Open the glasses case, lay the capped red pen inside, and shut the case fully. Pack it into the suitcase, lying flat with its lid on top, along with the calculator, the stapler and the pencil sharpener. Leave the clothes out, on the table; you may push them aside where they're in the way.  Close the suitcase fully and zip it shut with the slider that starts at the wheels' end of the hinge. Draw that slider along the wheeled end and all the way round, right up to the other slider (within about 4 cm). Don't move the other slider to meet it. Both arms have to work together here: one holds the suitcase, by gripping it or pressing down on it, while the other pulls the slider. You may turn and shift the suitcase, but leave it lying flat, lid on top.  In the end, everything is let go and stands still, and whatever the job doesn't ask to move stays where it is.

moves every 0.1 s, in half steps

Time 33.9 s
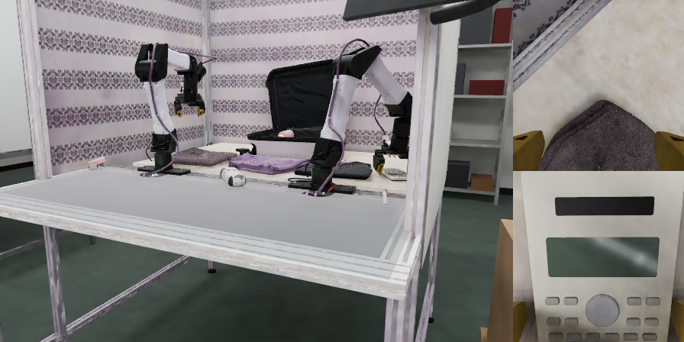C511 R625577611499596526600500503093 L431533709485583553595497532070

L435516438497476507500
L425524429493472507500
L437516437495476507500
L448514444495480507500
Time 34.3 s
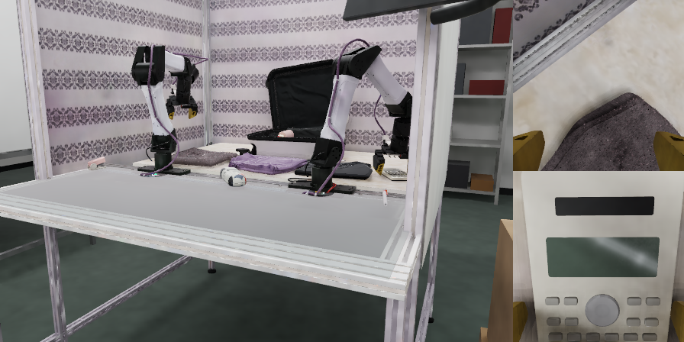C511 R625577611499596526600500503093 L423535702479584550590498543070

L455516449495482507500
L457518448495482507500
L460516452495484509500
L465512457497486509500
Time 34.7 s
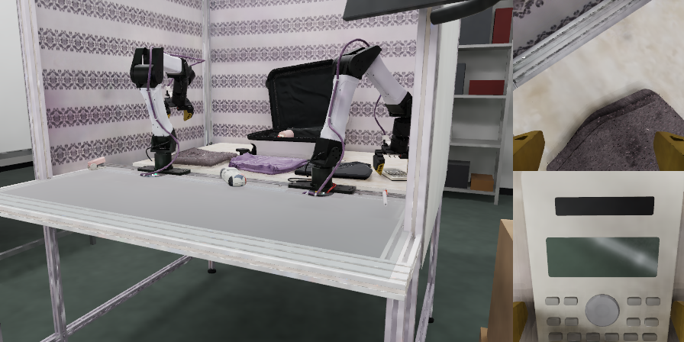C511 R625577611499596526600500503093 L418537697475585547587498549070

L468512463495488509500
L470510464495490507500
L472510466495490507500
L474512464495492507500
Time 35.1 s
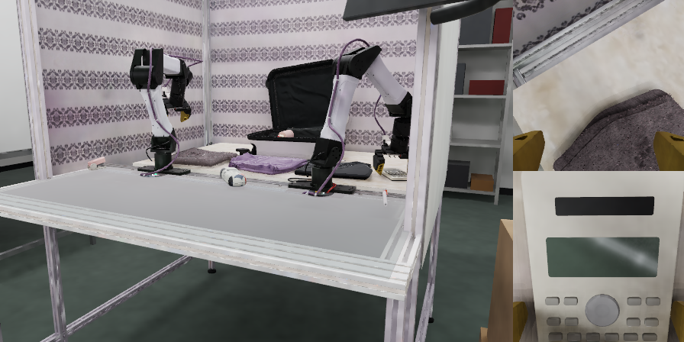C511 R625577611499596526600500503093 L416538695473585546585498553070

L474512464495492507500
L477510469497492507500
L482506475497494507500
L486506478497496507500
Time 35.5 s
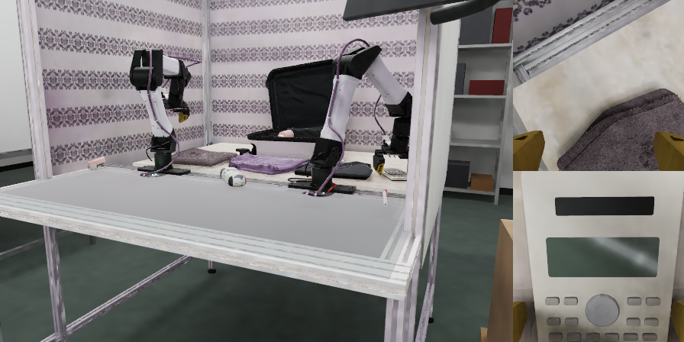C511 R625577611499596526600500503093 L415539693472585545584498554070

L486506478495496509500
L486506478495498509500
L486506478495498509500
L489504482497498507500
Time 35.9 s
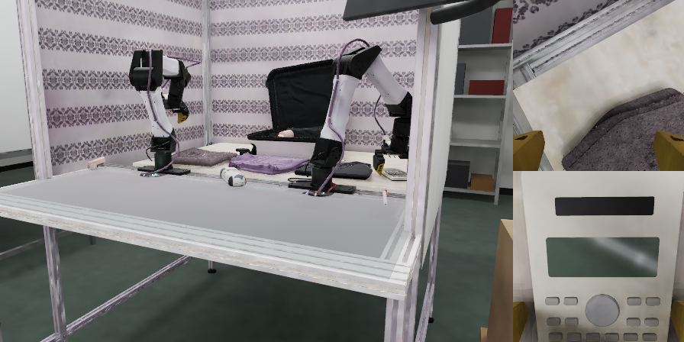C511 R625577611499596526600500503093 L414539692471585544583500555070

L494502489
L497502494
hold
hold
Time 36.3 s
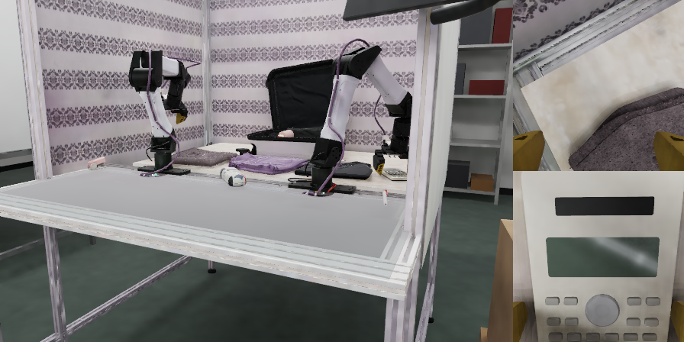C511 R625577611499596526600500503093 L412539690468584543583502556070

hold
hold
R500500500500500500495 L475504494500486498495
R500500500500500500495 L445508487500470498495
R500500500498500500490 L425512476500456498490
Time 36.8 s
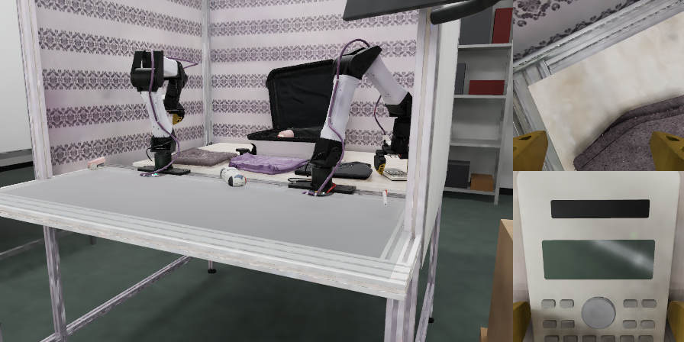C511 R626578612500596527600499503087 L407540689464585540577503564064

R498500498498500500490 L420512471500452498490
R495500497498500500490 L425510464502452498490
R495500495498500500490 L426510459502452500491
R497500494498500500495 L430512455502452500494
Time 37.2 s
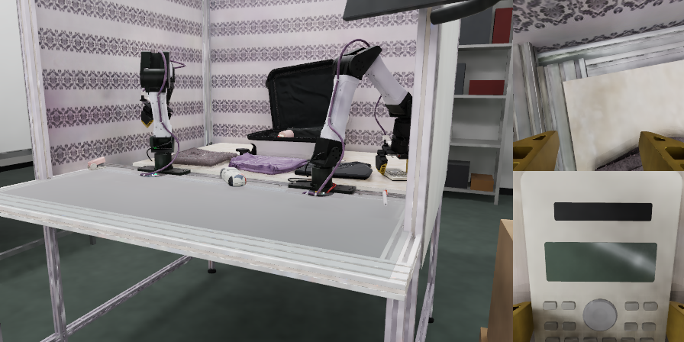C511 R626578612500596527600499503080 L395542683456585529557502582050

R495500495498500500495 L431512453500450500500
R495500495498500500495 L435512448500450500500
R495500495498500500505 L438512443500450500500
R495500495 L443512438500450498500
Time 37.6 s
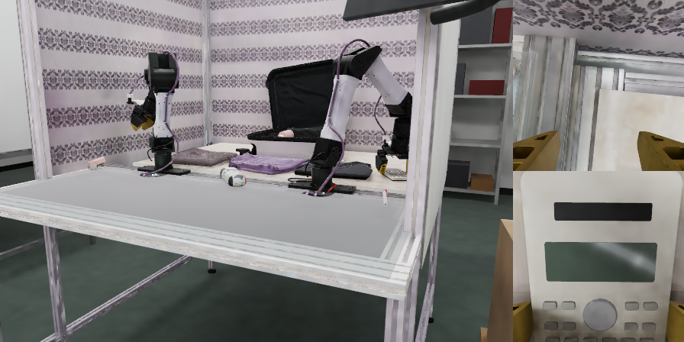C511 R626578612500596527600499503080 L384544675450585515532502595049

R495500495 L447512436500450500500
R495500497 L453512437502452498500
R497500494 L457516438504452497500
R497500494 L460518444508452497500
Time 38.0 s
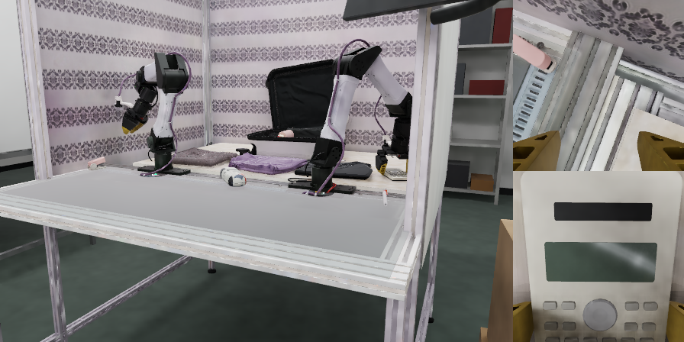C511 R626578612500596527600499503080 L376547664448585501505502600049

R495500497 L462520452511452494500
R495500497 L461520462515454493500
R495500497 L459520472521456492500
R497500496 L459526486525458492500
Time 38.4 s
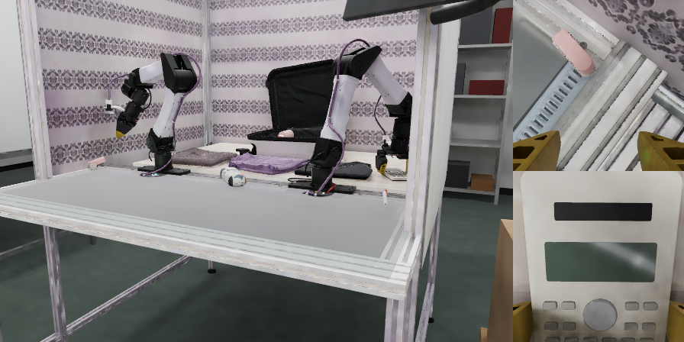C511 R626578612500596527600499503080 L371549654450586490481500598049

R497500496 L459532495529458489500
R497500496 L457532499531460491500
R497500496 L455532499533460492500
L455530497536460494500
